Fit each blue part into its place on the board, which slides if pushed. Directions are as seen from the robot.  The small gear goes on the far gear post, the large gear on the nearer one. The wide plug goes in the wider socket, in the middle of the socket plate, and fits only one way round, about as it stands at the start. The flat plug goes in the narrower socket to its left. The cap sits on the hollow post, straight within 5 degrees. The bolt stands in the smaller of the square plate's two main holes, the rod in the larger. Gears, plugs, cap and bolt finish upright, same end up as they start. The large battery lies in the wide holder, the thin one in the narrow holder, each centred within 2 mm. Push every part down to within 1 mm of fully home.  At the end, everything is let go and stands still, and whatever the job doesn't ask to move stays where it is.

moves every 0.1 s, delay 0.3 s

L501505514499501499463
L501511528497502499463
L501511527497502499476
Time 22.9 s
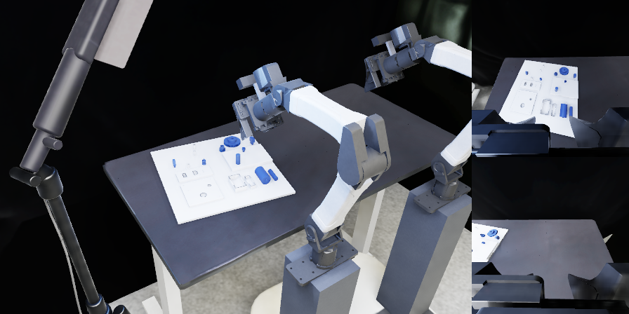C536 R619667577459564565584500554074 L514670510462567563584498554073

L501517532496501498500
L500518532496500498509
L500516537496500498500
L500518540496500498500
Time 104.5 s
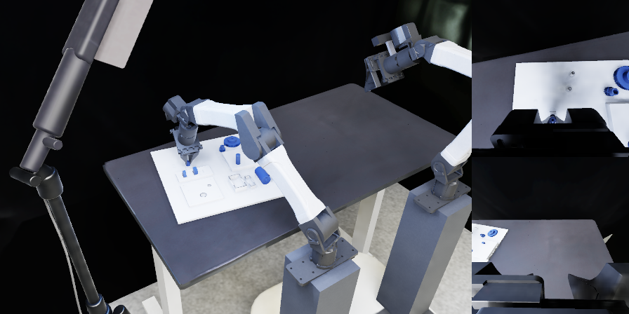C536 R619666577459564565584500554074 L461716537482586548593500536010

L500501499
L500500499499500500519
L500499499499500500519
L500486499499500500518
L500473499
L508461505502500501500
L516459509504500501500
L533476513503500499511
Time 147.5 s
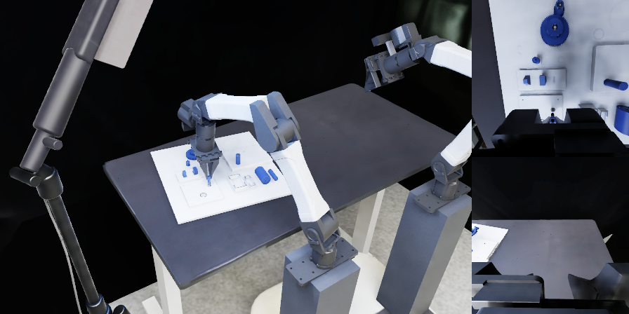C536 R619666577459564565584500554074 L480712511492598518593501536009

L500507501
L500506501
L501506501
L501505501
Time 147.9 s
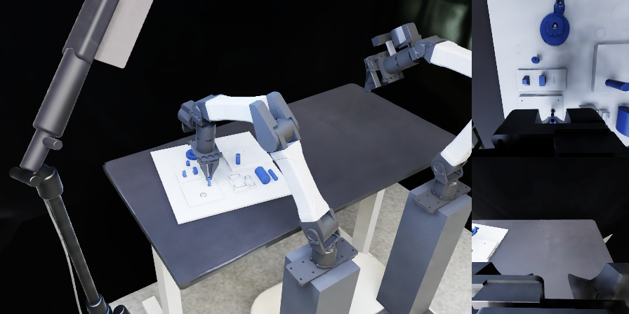C536 R619666577459564565584500554074 L480713511492598518593501536009

L501505500
L501504500
L501504500
L501502500
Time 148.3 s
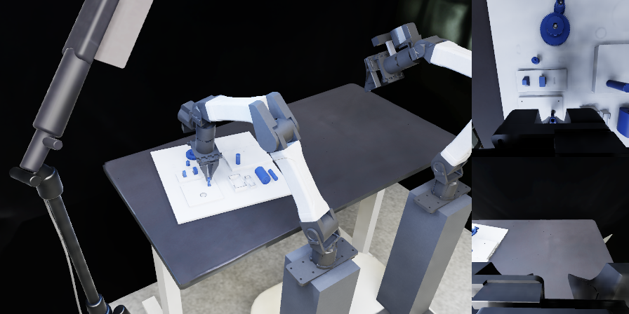C536 R619666577459564565584500554074 L480713511492598518593501536009

L501502500
L501502500
L501502500
L501501506502500500491
L500500512504501500491
L500500517505501501491
L500499521507501501491
L498499521507501501491
L499497520506501501491
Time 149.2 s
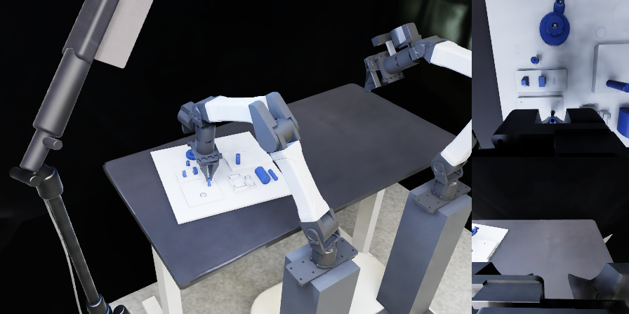C536 R619666577459564565584500554074 L480714511493598519593500536009

L499497520506501502491
L499496519506501502491
L496497513508500504491
L493497508509500506491
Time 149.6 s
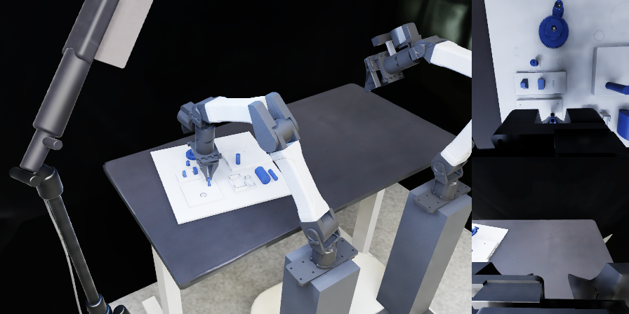C536 R619666577459564565584500554074 L480714512493598521593499536009

L493497508512500507491
L494497508514501507491
L496498508514501506491
L497500506513501506491
L498502504510501504491
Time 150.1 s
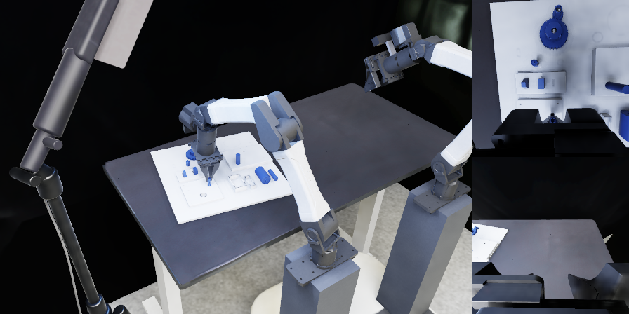C536 R619666577459564565584500554074 L480715512489596527593500536009

L500504501508501503491
L500503501505501502491
L501505500502500501491
L502504499500500500491
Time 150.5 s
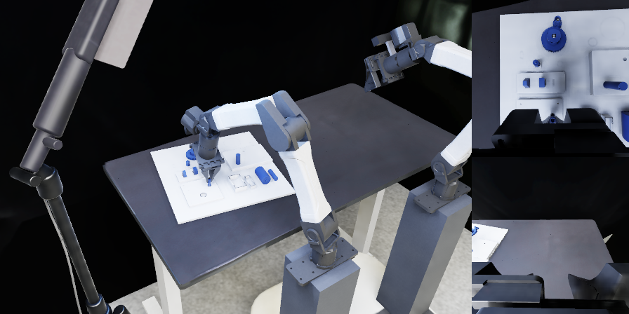C536 R619666577459564565584500554074 L480715511486592536593500536009

L504506497498500499491
L505508496497500498491
L506510494497500497491
L507512493496500497491
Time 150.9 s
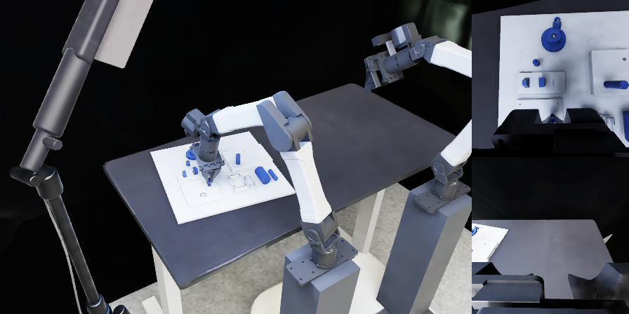C536 R619666577459564565584500554074 L480716511486591538593499536009

L507511493496500497491
L507512493496500497491
L507511493496500497491
L507512493496500497491
L507511493496500497491
L507511493496500497491
L507511493496500497491
L507512493496500497491
L503505496498500499491
L500499500500500500491
L500498500500500500519
L500497500500500500519
L501483500500500500518
L501470501
L511458512
L520450524
L530460530500499501513
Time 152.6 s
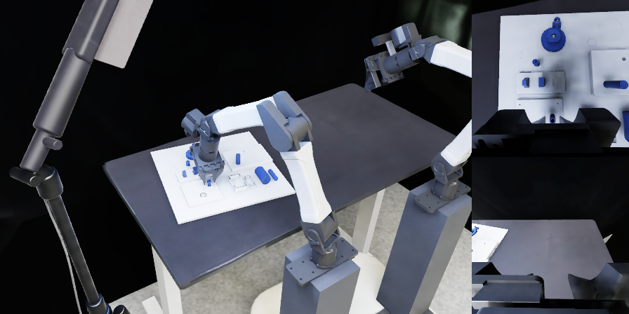C536 R619666577459564565584500554074 L481716511487592537593499536028

L538471532499499500512
L538479529499498500507
L532481527499496501500
L526482527500495503500
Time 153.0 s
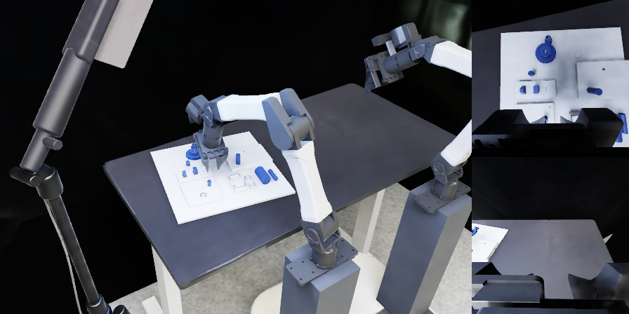C536 R619666577459564565584500554074 L487708521489591539594498533042

L521483525500495503500
L516487519500495503500
L512492515499495502500
L509495512499495502500
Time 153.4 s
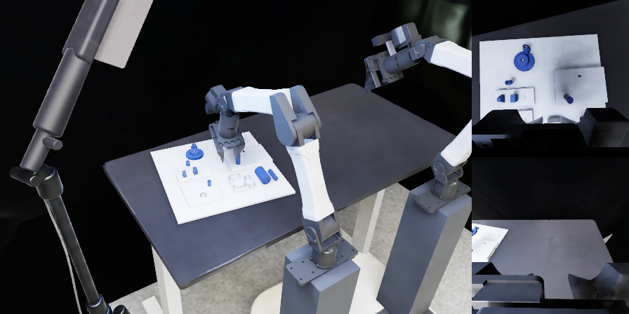C536 R619666577459564565584500554074 L498705530490592539595497532040

L507496512499496502500
L507495511499496502500
L505493511500497502500
L504492510501497502500
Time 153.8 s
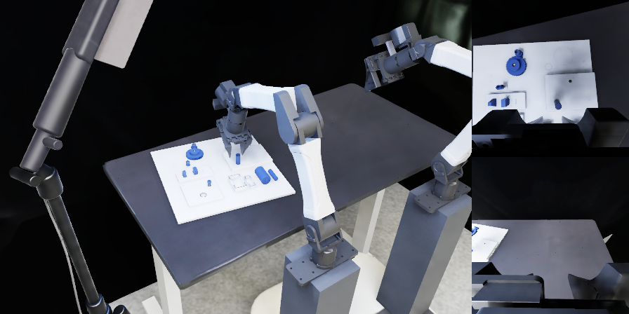C536 R619666577459564565584500554074 L502706534489592538594497533040

L502492508501497502500
L500495506500497503500
L499498505500498503500
L498498505501498503500
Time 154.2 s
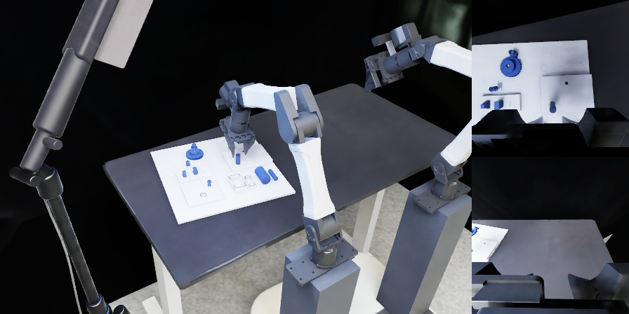C536 R619666577459564565584500554074 L505707536489592538594497534040

L498496505501498503500
L499496504501498503500
L500496502500498502500
L500497501
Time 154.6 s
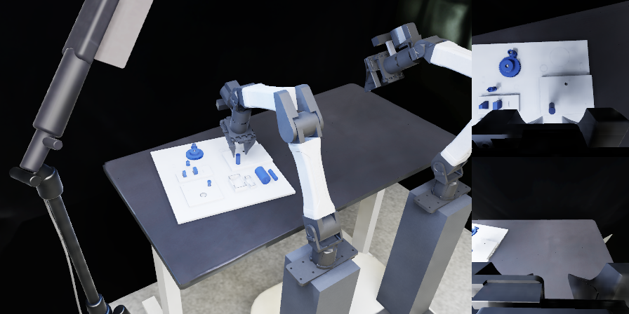C536 R619666577459564565584500554074 L504707537489592538594497534040

L500497501
L500497501
L500497501
L500497501
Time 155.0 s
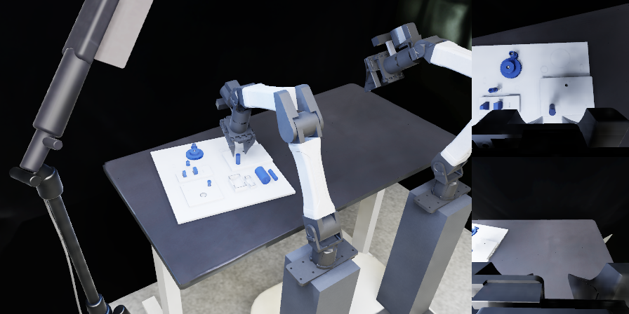C536 R619666577459564565584500554074 L504707537488592538594498535040

L499497500
L499497500
L500497501
L500497501
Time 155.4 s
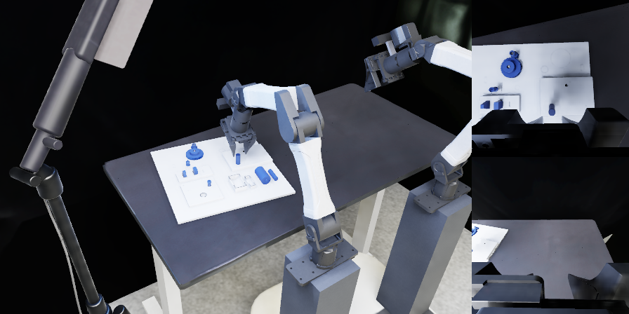C536 R619666577459564565584500554074 L504707537486592537593499536040

L500497501
L500497500
L500497500
L500498500
L500498500
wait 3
L499502501
L498505504
L497508505
L497512505
L498516505
L498519505
L498519505
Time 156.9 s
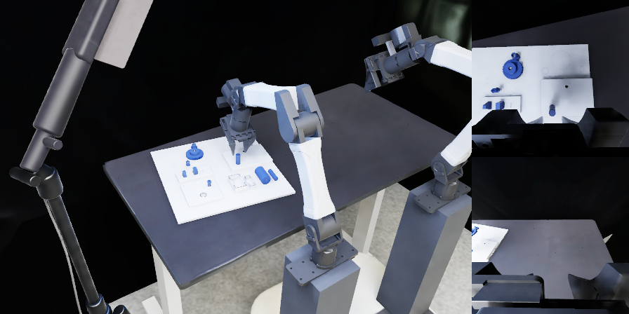C536 R619666577459564565584500554074 L504706538486591538593499536040

L498519505
L499518503
L500518502
L500517500
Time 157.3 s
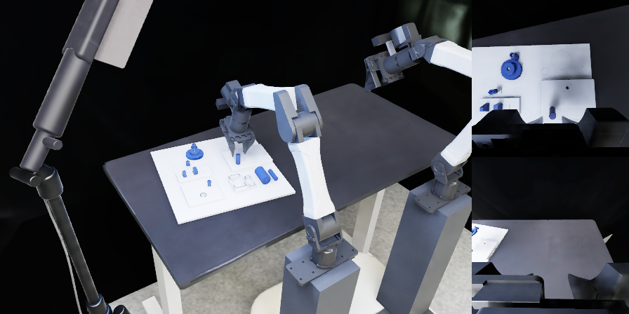C536 R619666577459564565584500554074 L503708539486591538593499536040

L501517499
L501517499
L501516499
L501514498
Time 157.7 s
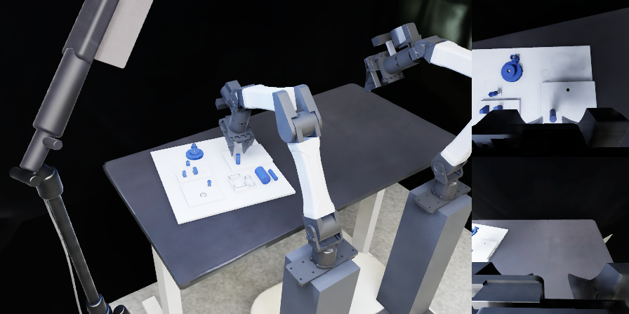C536 R619666577459564565584500554074 L503709540485591539593500536040

L501509499
L500502500
L499498502
L499498502
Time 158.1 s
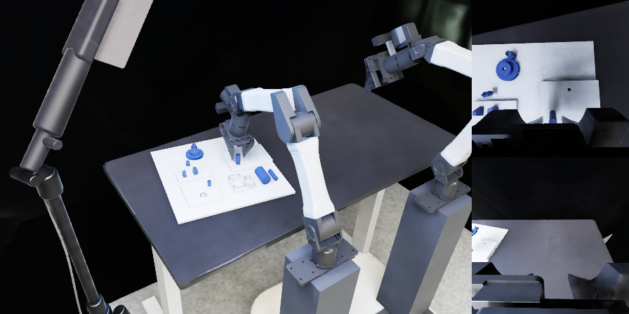C536 R619666577459564565584500554074 L503713539487592537593499536040

L500498501
hold
hold
hold
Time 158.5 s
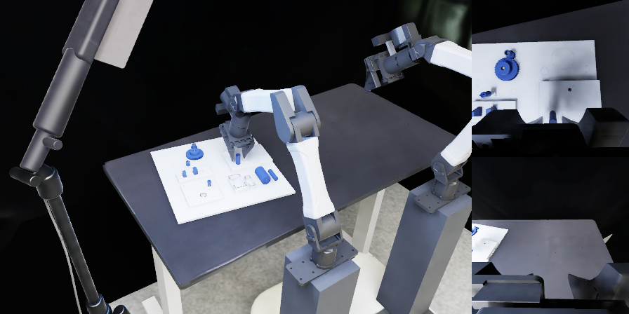C536 R619666577459564565584500554074 L503713539486592538593499536040

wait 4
L500499500500500500460
L500499500500500500460
L500498500500500500473
L500499500500500500487
L500499500500500500487
L500499500500500500487
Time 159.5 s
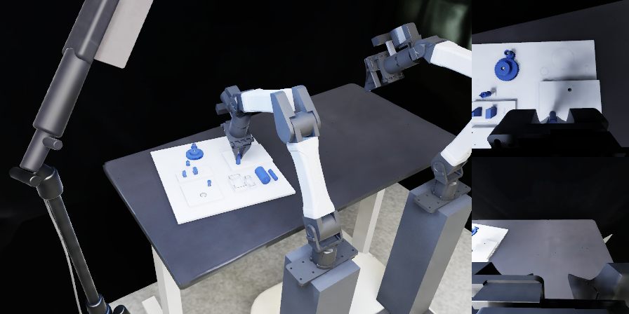C536 R619666577459564565584500554074 L503713539486592538593499536013

L500485500
L500471500
L496459493
L493453486499500500490
L487465470
L483476457496500499490
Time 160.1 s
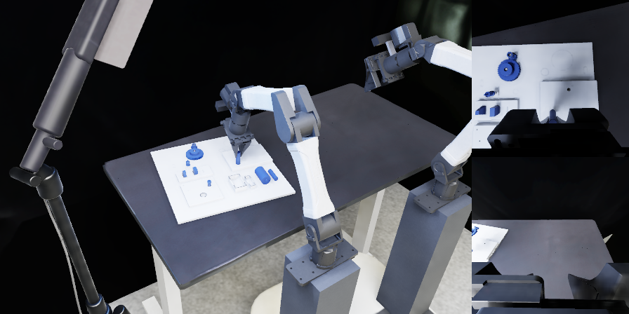C536 R619666577459564565584500554074 L503708540486592538593499536013

L480485449496500498490
L480493448495500498490
L484497451495502497490
L486497454496503497490
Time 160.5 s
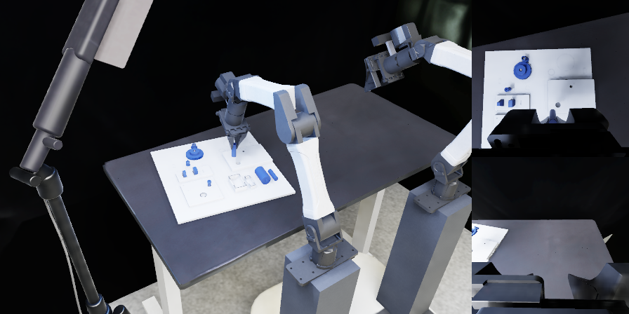C536 R619666577459564565584500554074 L497699532484592536593501538013

L485496455497504497490
L484495455498504498490
L484494455498504498490
L484500457498504498490
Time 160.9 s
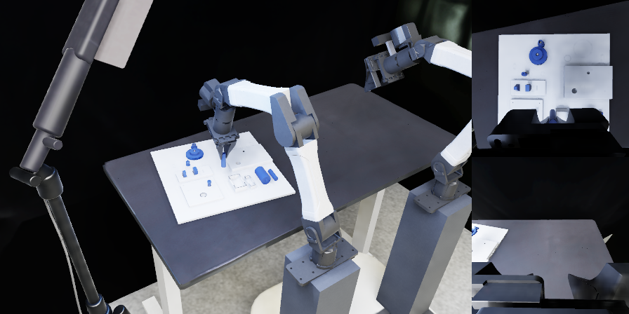C536 R619666577459564565584500554074 L490700519486594531592501539013

L484504460498504498490
L485508464499504498490
L492505476499504499490
L495509486500503499490
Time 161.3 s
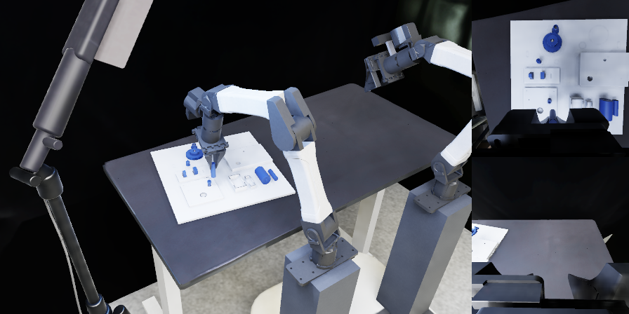C536 R619666577459564565584500554074 L482701506487595528592501539013

L496513493500503499490
L496517496500503499490
L494518497
L495517498
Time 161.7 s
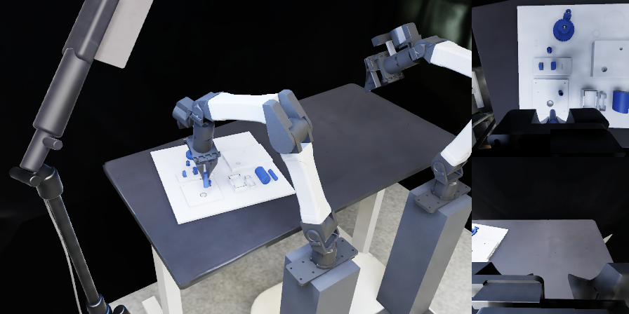C536 R619666577459564565584500554074 L478703499488596526592501538013

L495517499
L495516500
L495515500
L497514500
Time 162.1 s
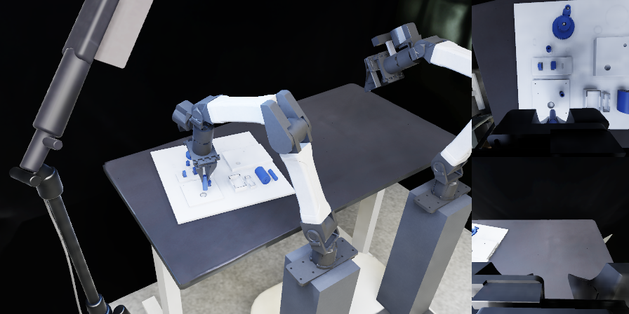C536 R619666577459564565584500554074 L477705499488596526593501537013

L498513499
L499512498
L499513498
L500513497
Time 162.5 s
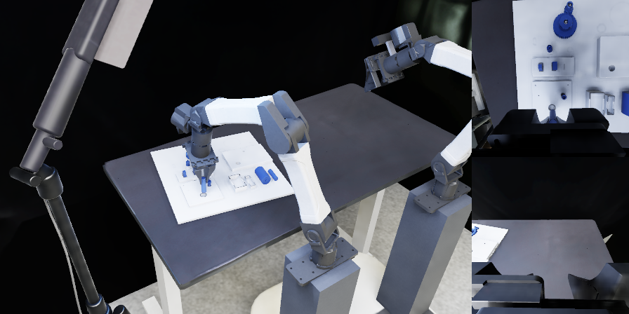C536 R619666577459564565584500554074 L476707500488596526593502537013

L500513498
L500513497
L500512497
L500511497
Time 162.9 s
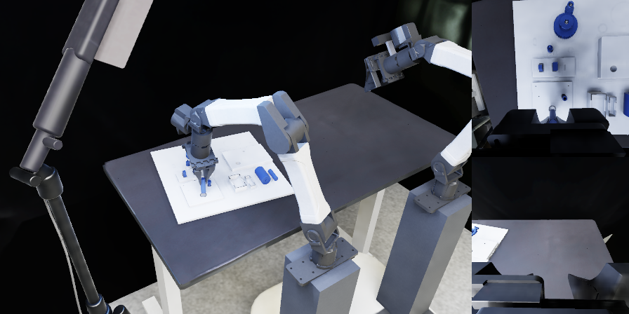C536 R619666577459564565584500554074 L476708500488596526593502537013

L500510497
L500510497
L501508497
L501505499
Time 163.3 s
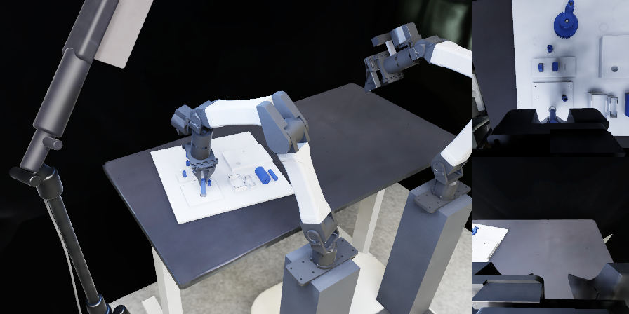C536 R619666577459564565584500554074 L476709500488596527593502536013

hold
hold
hold
L500501504
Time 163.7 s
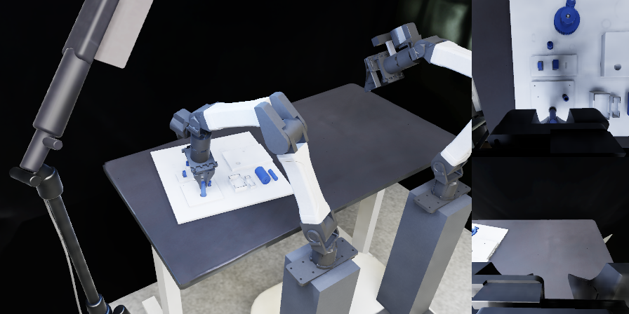C536 R619666577459564565584500554074 L476711499489596527593500536013

L500500507502500500490
L500500509
L500500511503500500490
L499500511503500500490
L500499510
L500498508
L500496508
L497495508505500503490
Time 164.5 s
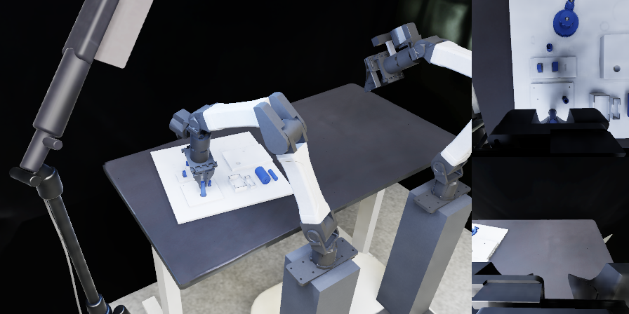C536 R619666577459564565584500554074 L476712500490595528593499536013

L493494508507501505490
L493494508509501506490
L494493508510501506490
L496494507510501505490
L497495506509501505490
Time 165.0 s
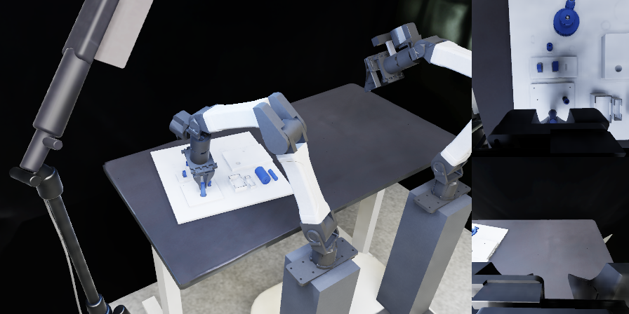C536 R619666577459564565584500554074 L476713500489595530593499536013

L498497503507500504490
L500499501505500503490
L500498501503500502490
L501501500501500500490
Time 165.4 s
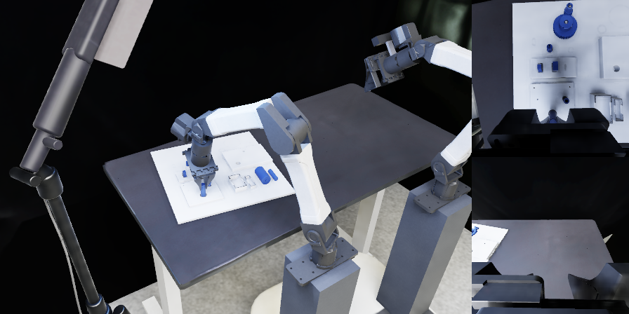C536 R619666577459564565584500554074 L476713500487592536593500536013

L503503499
L504505498499500498490
L506508496498500498490
L507509495497500497490
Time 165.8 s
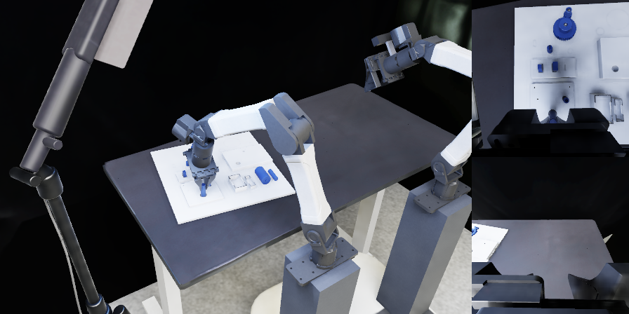C536 R619666577459564565584500554074 L476713500486591538593500536013

L508511494496500496490
L507510494496500496490
L507510494496500496490
L507510494496500496490
L507510494496500496490
L507510494496500496490
L507510494496500496490
L507510494496500496490
L507510494496500496490
L504504497498500498490
L500498500500500500490
L500497499500500500519
L500497499500500500519
L500483499500500500518
L500470499
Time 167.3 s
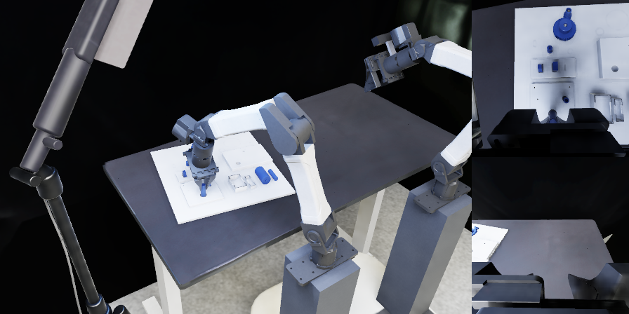C536 R619666577459564565584500554074 L476713500485591538593500536013

L501451500
L501436501
L516444506500499501520
L534460509499499500520
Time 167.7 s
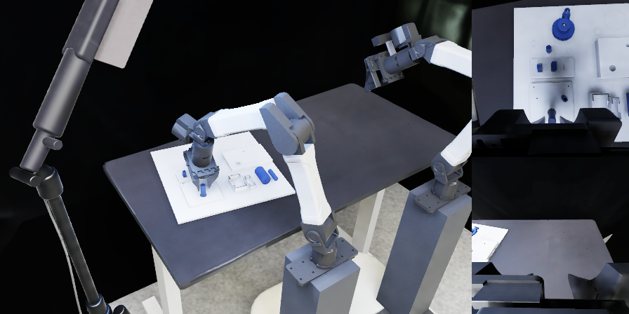C536 R619666577459564565584500554074 L475708500486591538593499536031

L548475509498499498511
L553483512497499498500
L549487511497497499500
L543487510498495500500
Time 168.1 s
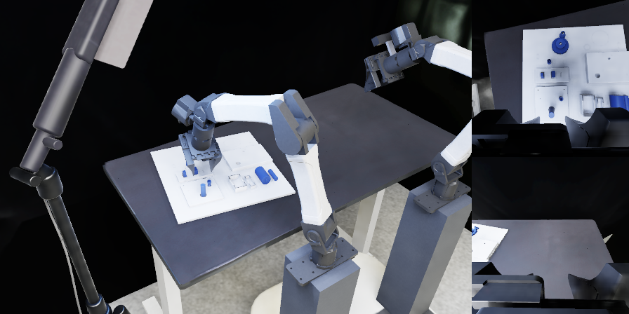C536 R619666577459564565584500554074 L480698504486590540594500534053

L541487510499495501500
L539485512500495503500
L538485514501495504500
L537486516501494504500
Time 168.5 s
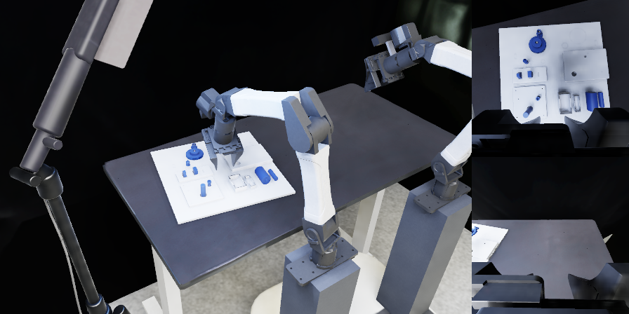C536 R619666577459564565584500554074 L496699509490592538595497532051

L536488517502494504500
L534490516502494504500
L531499514502494504500
L526504513502494504500
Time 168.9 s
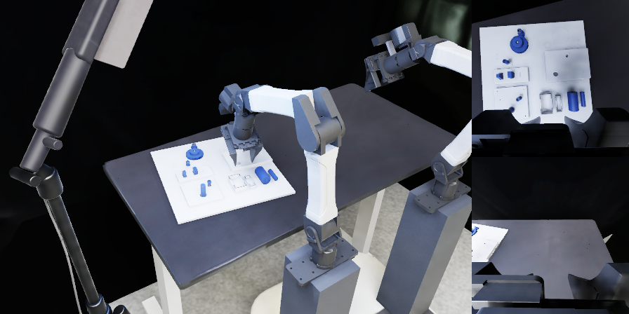C536 R619666577459564565584500554074 L511698515491593537595497531051

L520507511503494504500
L512502510503494504500
L504501508504494504500
L499500507504495504500
